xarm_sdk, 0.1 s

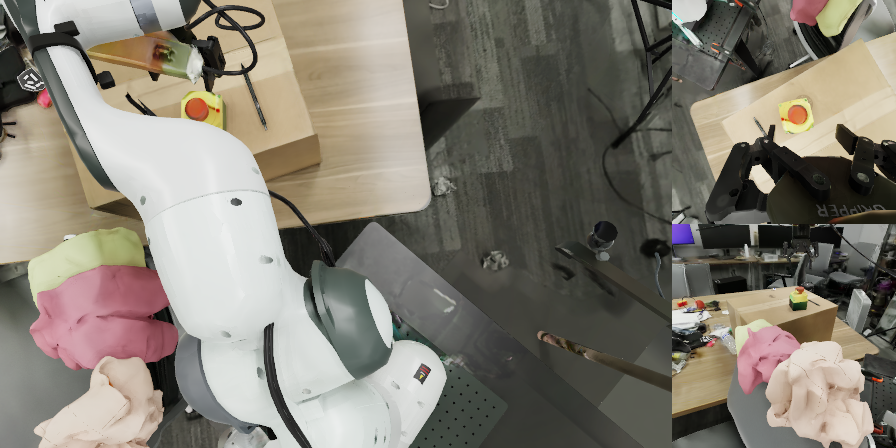R 582 -172 391, -15 25 -96, 86 51 0, 79. Camera 208 -119 1136, 6 -7 -100, -74 -68 0
arm.set_servo_cartesian([581.7, -171.5, 390.6, 179.9, -16.6, 121.0])
arm.set_gripper_position(850)

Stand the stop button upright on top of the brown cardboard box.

arm.set_servo_cartesian([580.9, -172.2, 387.3, 180.1, -16.4, 120.6])
arm.set_gripper_position(846)
